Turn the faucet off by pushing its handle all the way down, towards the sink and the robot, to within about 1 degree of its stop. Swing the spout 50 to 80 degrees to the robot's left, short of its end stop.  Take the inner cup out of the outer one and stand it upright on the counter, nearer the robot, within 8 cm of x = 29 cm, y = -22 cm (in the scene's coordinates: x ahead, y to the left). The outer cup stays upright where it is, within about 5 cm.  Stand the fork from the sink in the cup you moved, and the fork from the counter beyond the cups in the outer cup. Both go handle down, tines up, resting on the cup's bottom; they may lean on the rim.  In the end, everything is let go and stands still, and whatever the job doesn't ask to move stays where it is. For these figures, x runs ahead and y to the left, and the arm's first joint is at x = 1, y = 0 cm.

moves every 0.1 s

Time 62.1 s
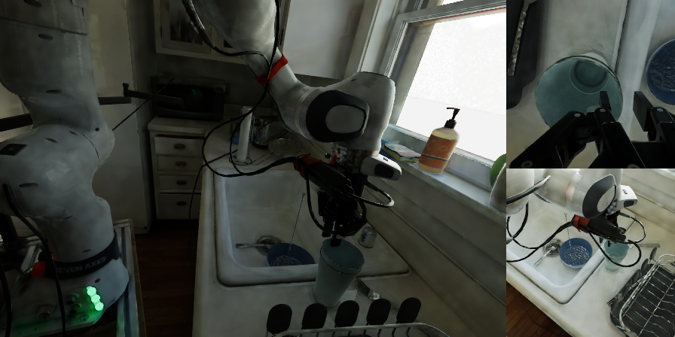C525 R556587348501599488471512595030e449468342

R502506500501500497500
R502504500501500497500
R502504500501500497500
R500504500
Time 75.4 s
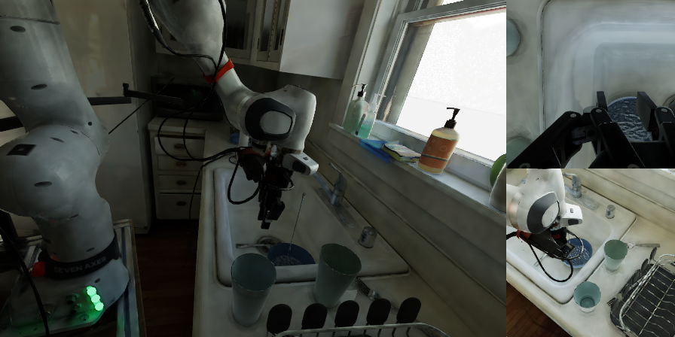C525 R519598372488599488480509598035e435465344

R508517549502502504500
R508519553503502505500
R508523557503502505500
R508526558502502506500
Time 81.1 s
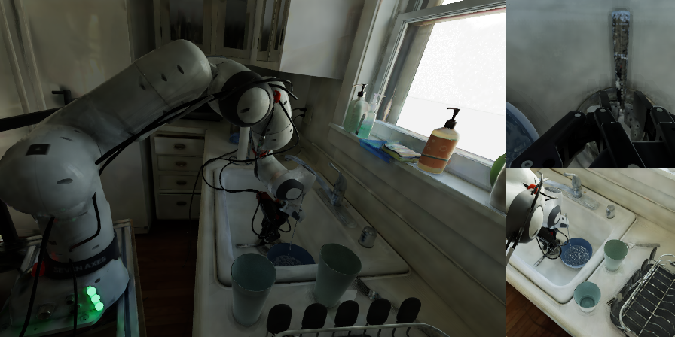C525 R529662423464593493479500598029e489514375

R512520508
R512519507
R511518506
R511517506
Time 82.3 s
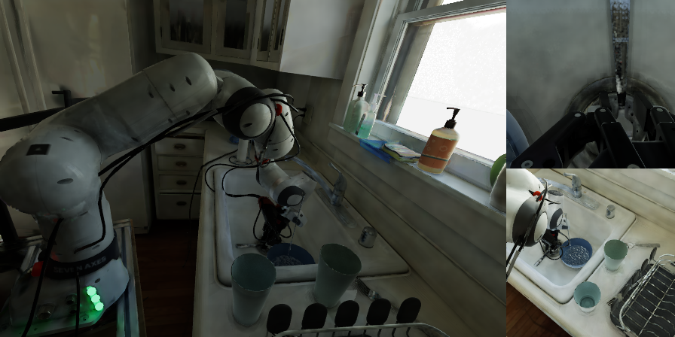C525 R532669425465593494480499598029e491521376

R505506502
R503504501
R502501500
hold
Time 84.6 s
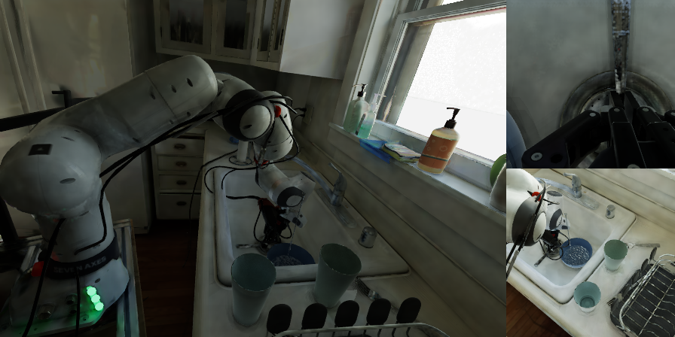C525 R533670425467594493479500598009e491521377

R500483500
R500467500499501499491
R500445498496506495491
R499428496493511491491
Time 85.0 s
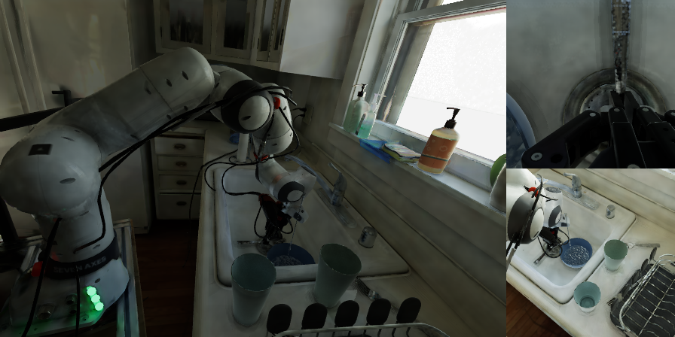C525 R534663426469595493482501598009e489515377

R496416493490514488491
R494410490488516485491
R493409488487517484491
R492411486487518484491
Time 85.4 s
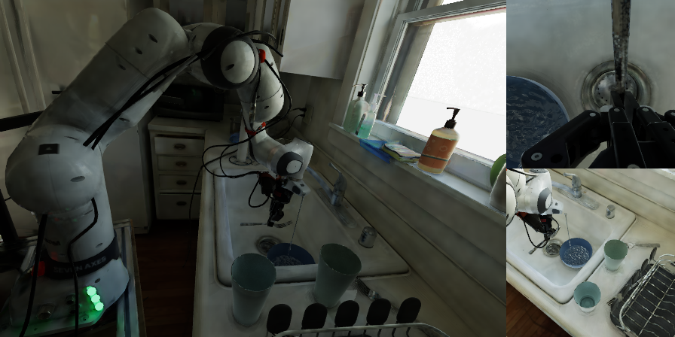C525 R535639425482598488498512599009e477497376

R491412484487518484491
R492414483487519484491
R492417480487519485491
R492420479488519485491
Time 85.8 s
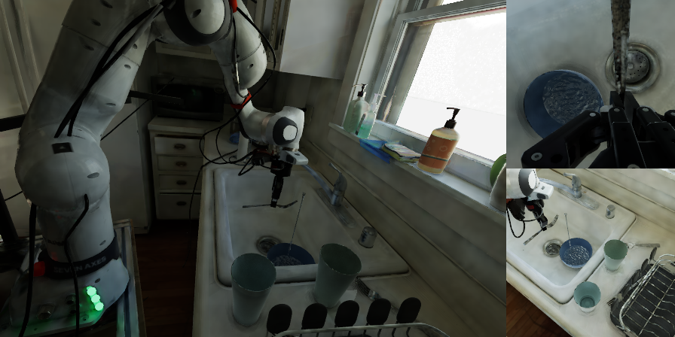C525 R534614422495597478518522596009e462482372

R491426473488519485491
R491431468488519484491
R490437461488519484491
R489442457488519484491
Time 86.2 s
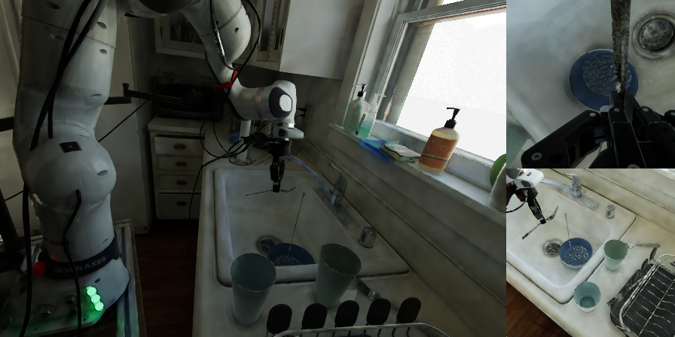C525 R532595413507594467539528588009e450473364

R487448450488519484491
R486451445488519484491
R486460445490517486491
R487467448491515488491
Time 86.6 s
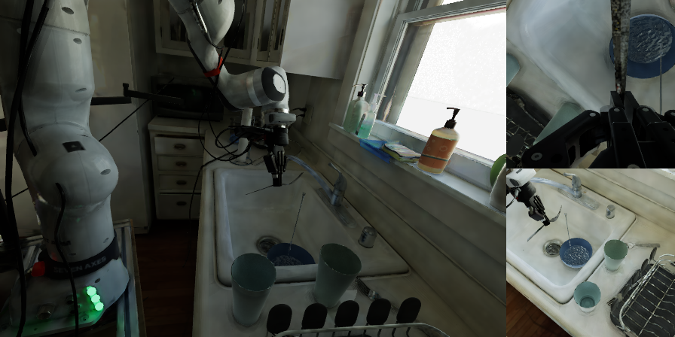C525 R529582398514588454558530576009e441468355

R488473451492514489491
R490480465494510492491
R491482466494509493491
R491482463494510492491
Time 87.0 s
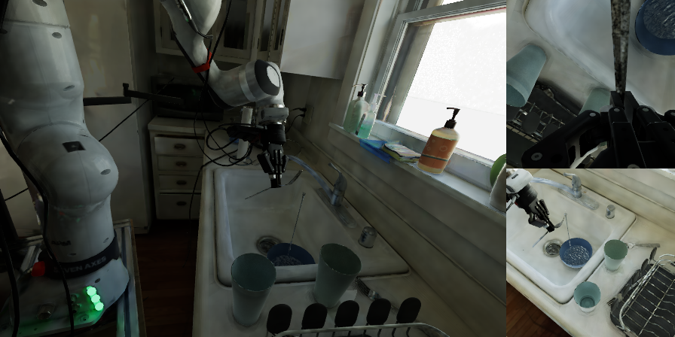C525 R526577386517583448568528568009e436466349

R492480457493511491491
R493482464494509493491
R493481462494510493491
R493480459494510492491
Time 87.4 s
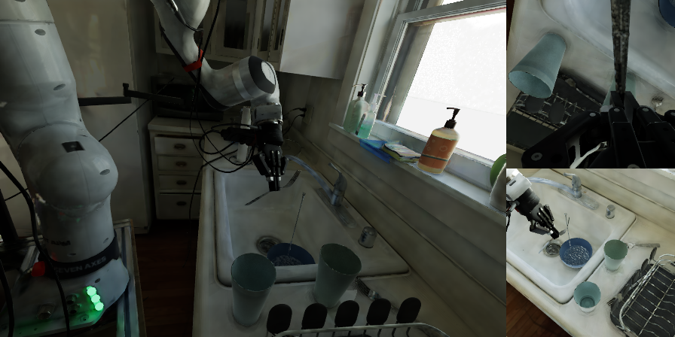C525 R524573375519579441576526560009e431465343

R493479454493511491491
R494482462495509492491
R493481461495510492491
R492479460494511492491
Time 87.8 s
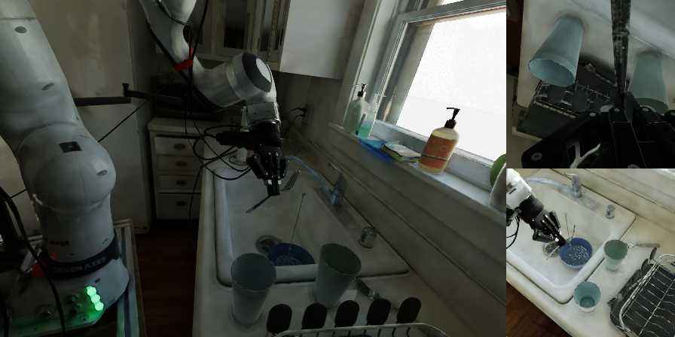C525 R521570363520574435583523551009e426464338

R492478455493512491491
R494481463494509492491
R494480462494509492491
R493479460494510492491
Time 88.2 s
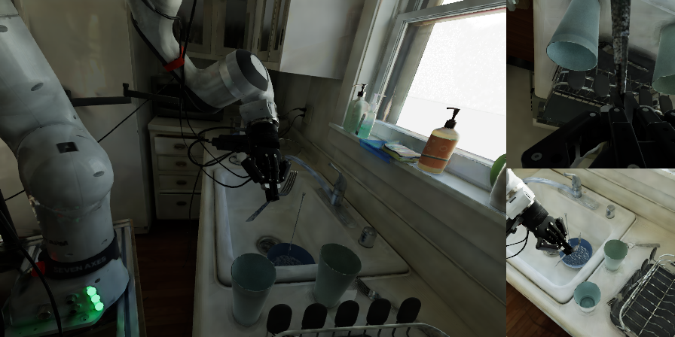C525 R519566352520568429589518543009e421464333

R492477455493511491491
R494480463494510492491
R493480462494510492491
R493479461493510492491
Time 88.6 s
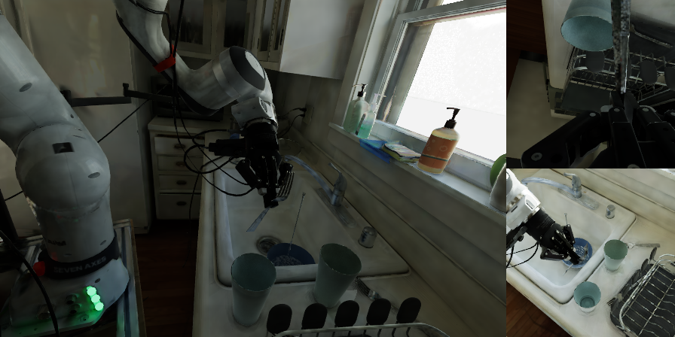C525 R517562340519562424593513533009e416465330

R492478457493511491491
R493480464494510492491
R494481467495509493491
R495482471495508494491
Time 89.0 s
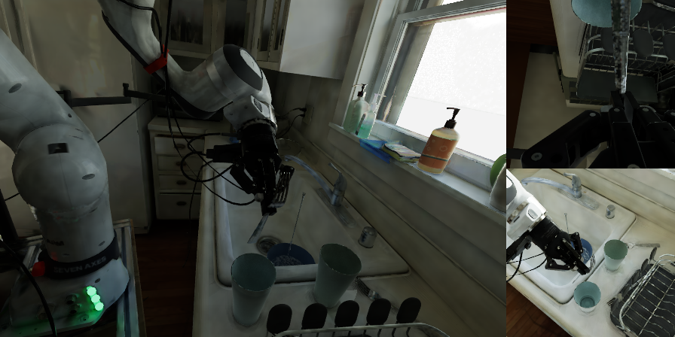C525 R514559329517557420597506525009e412466327

R496483474495507495491
R497484477495507496491
R497485481496506497491
R498486484496505497491
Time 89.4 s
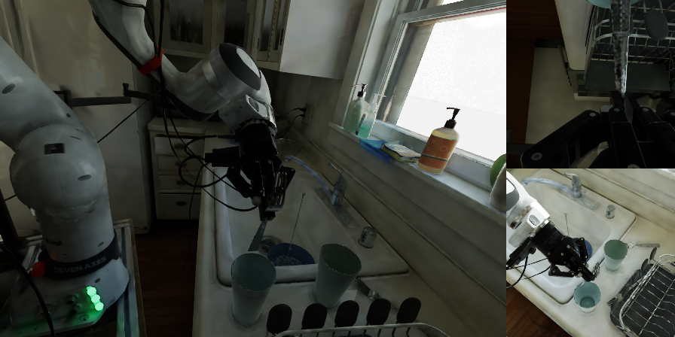C525 R513556323516554417598503520009e409467326

R499487486497505498491
R499488487497505498491
R499488487497505498491
R500488487497505498491
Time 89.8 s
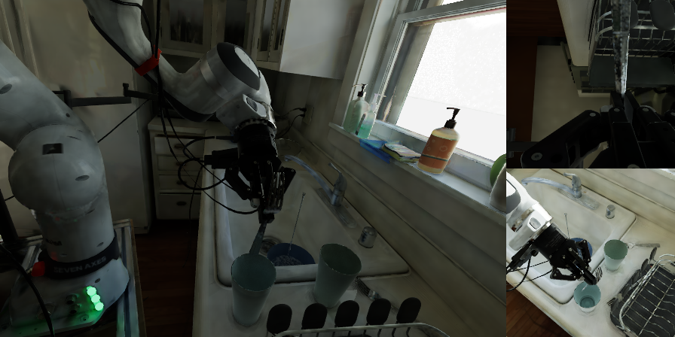C525 R512555320515552416598500518009e408467325

R500489489497504499491
R500490492497503499491
R501490495498503500491
R501491496498503500491
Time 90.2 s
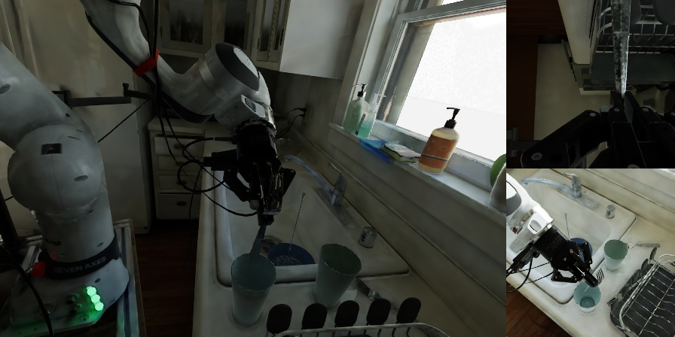C525 R512555319515551416599499517009e407467325

R501490497498503500491
R502491497498503501491
R503491498
R504493499
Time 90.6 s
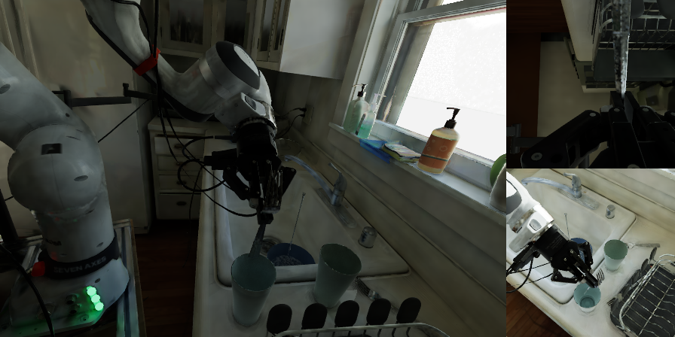C525 R511553318514550415599499515009e407467325

R503496500
R502499501
R502501501
R501502501
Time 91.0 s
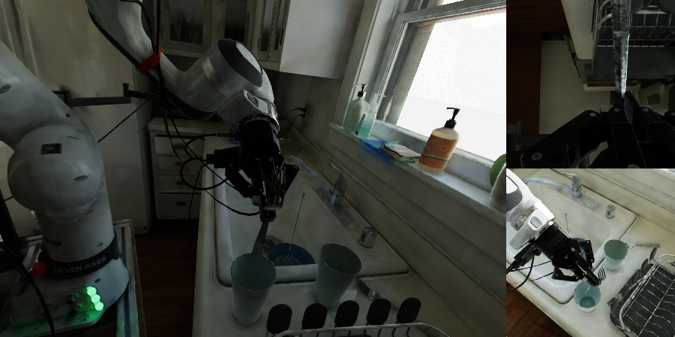C525 R512552318513550414599499514009e408467325

R500502501
hold
hold
hold
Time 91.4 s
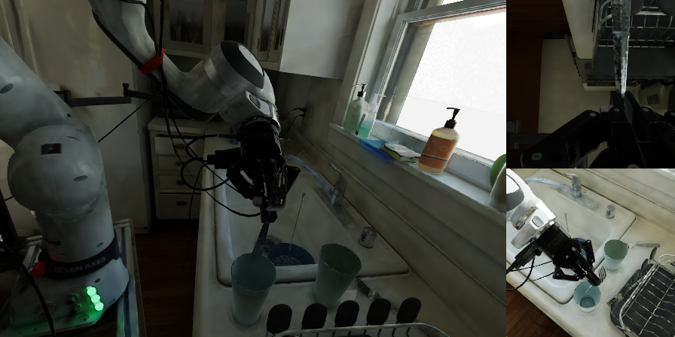C525 R512553318513549414599501515009e409467326

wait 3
R498515502
R498530503502500500491
R499544503
R500541503
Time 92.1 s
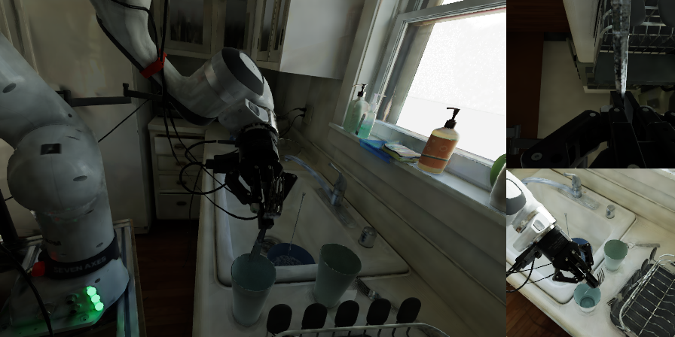C525 R512558318512550414599502515009e411466328

R500546503
R501549503502500498491
R502555504503500497491
R502544502503500497491
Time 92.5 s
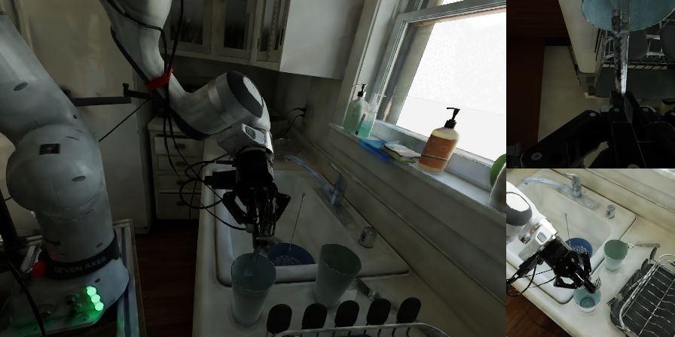C525 R511570320511551415599503514009e417465332

R502542501502500497491
R503538500502499497491
R504537500502499497491
R504534500502498497491
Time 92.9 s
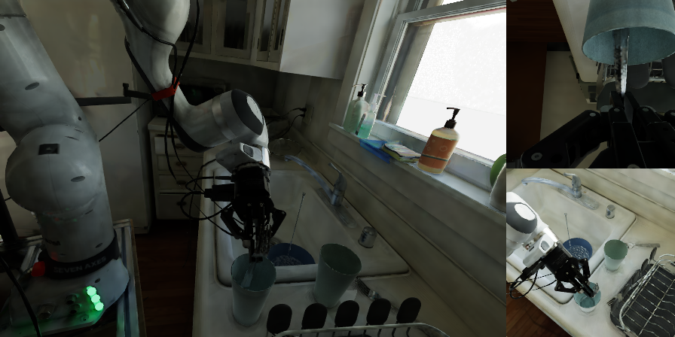C525 R511579321510552415599503513009e424464336

R504530499501498497491
R504525499501498497491
R504522499501498496491
R504517499501499496491
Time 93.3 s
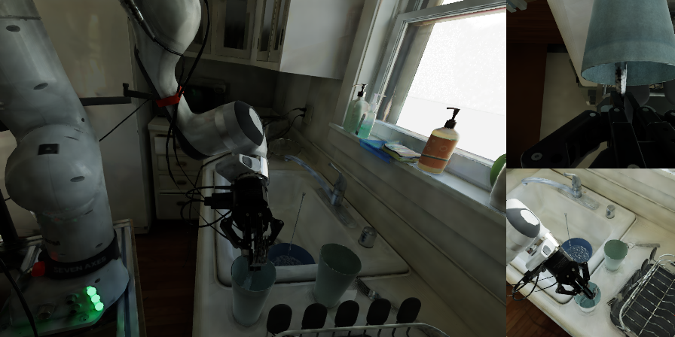C525 R511585321510552415599503513009e429464339

R504515498501499496491
R504515498502498497491
R505515498502498497491
R505514498502498497491
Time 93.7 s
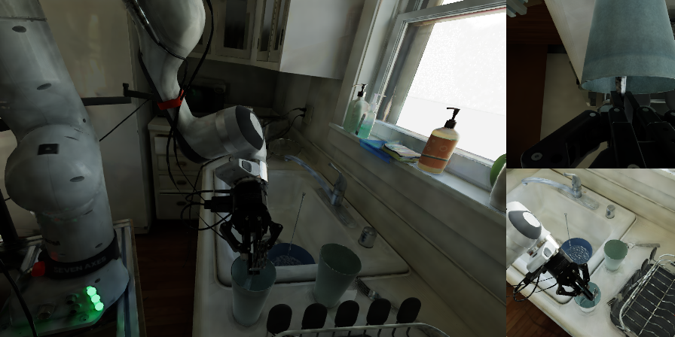C525 R511587321509553415599503513009e431465340

R504513498501498496491
R504512499501498496491
R504511499501498496491
R504509499501498497521
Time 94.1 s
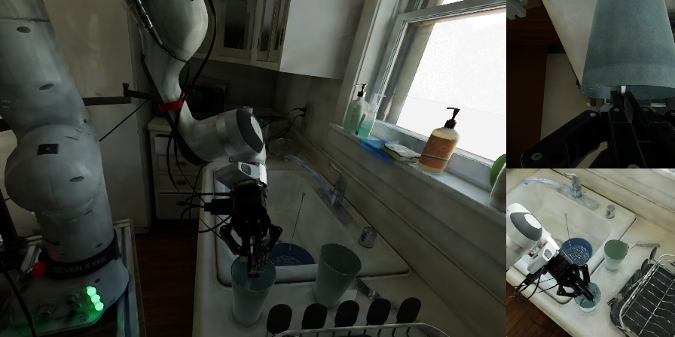C525 R511588321510552415599503513009e432465341

R504508499502498497521
R504507499502498497521
R504507499502498496511
R502506499501499497500
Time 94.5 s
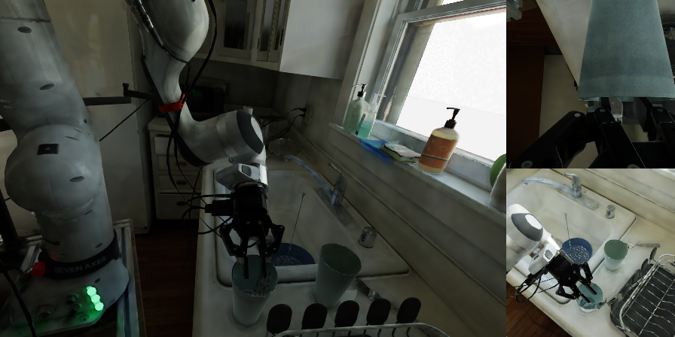C525 R512589321511553416599501514030e432465341

R500505499
R499503500
hold
hold
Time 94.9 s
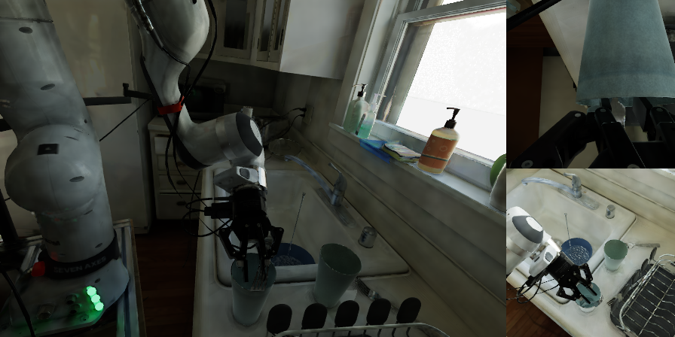C525 R512590320512553416599500514029e433465341

hold
hold
hold
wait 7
R499479510503498501500
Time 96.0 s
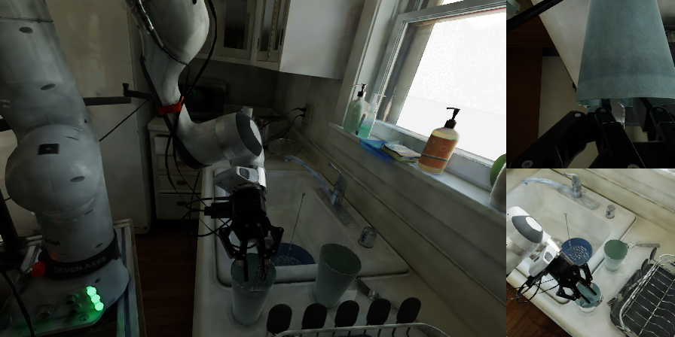C525 R512590321513553416599500515029e432465340

R499459520506496503500
R513457523508495504500
R524460521509495505500
R525472514507496505500
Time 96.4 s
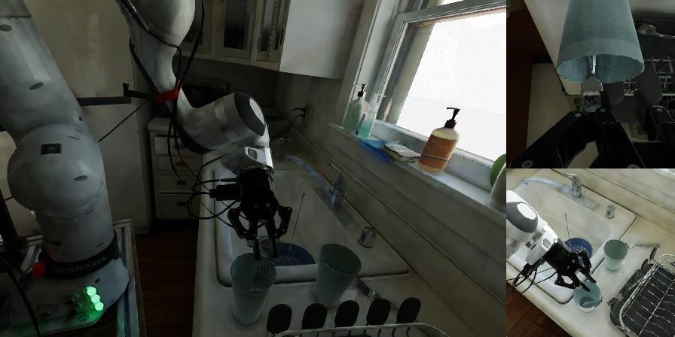C525 R517581326517558421598499521029e426464336

R531486509506497506500
R537498507506498507500
R544504507507497507500
R537506505505499506500
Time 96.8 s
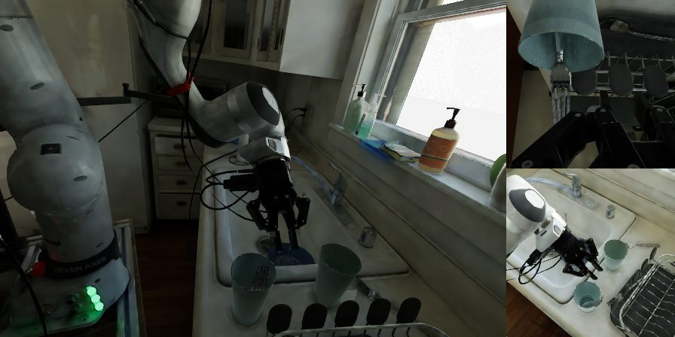C525 R527578328519563425597500525029e427464336

R540508504505499506500
R543508505505498506500
R549508507506497507500
R540507505505498506500
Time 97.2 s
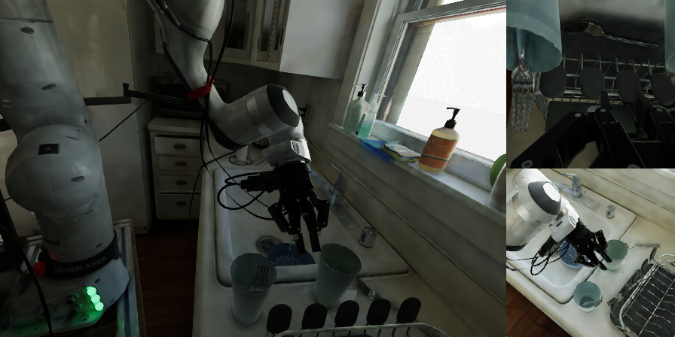C525 R538579329520566428596501528029e435465340

R542507505505498506500
R545508506506498506500
R550508507507497506500
R542507506506498506500
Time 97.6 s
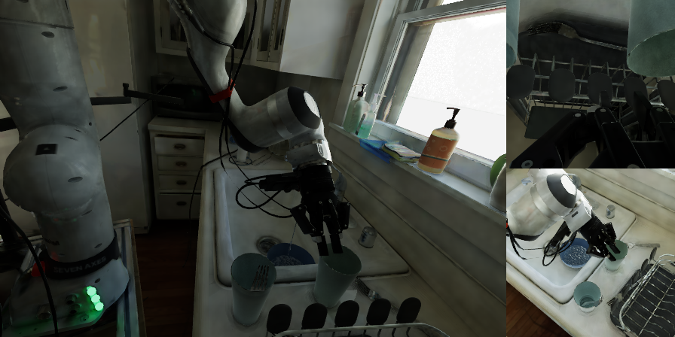C525 R550579330520570432595503530029e442467344

R543507505506497506500
R546508507506497506500
R551508508507496506500
R542507506506497505500
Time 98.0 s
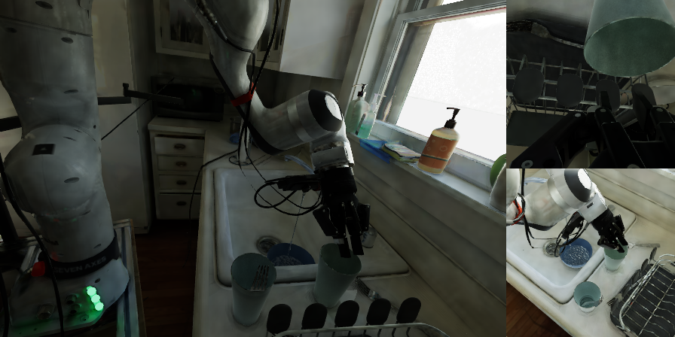C525 R561580331520574436594504533029e450469347

R544509506506497505500
R546511507506496505500
R551512508507496505500
R554516508508495505500
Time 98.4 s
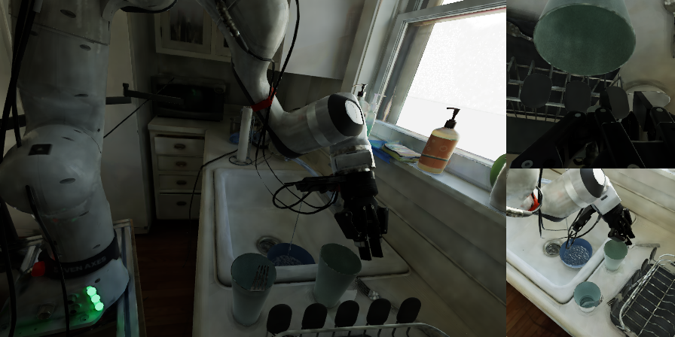C525 R571582332520577439593505536029e457472349

R555520507508495506500
R550522507508495505500
R545530507508495505500
R540537508508495505500
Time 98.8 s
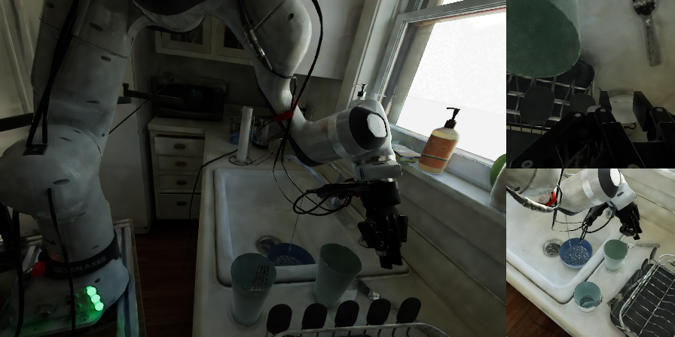C525 R585588333520581445591506541029e468479352

R534539509508495505500
R526538509508495505500
R520535508507496504500
R515529508507497503500
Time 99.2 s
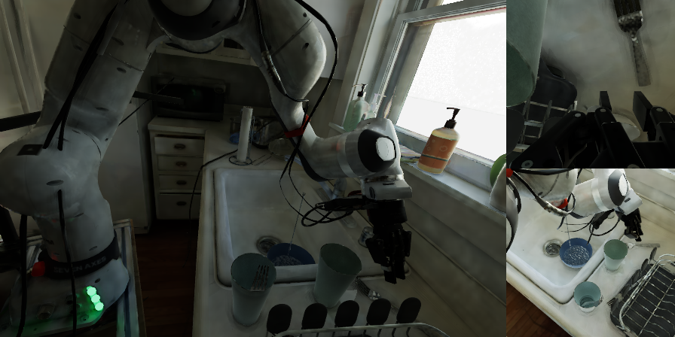C525 R591598334519584449589507544029e475485353

R512524507506497503500
R510519507506497503500
R509516507506498502500
R509514507506498502500
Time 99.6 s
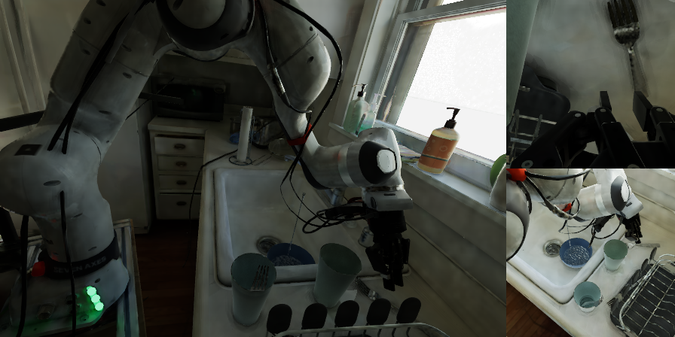C525 R592603334518585451589507546029e478487353

R508513507505498502500
R508513507505498502500
R508513507505498502500
R507511506505499502500
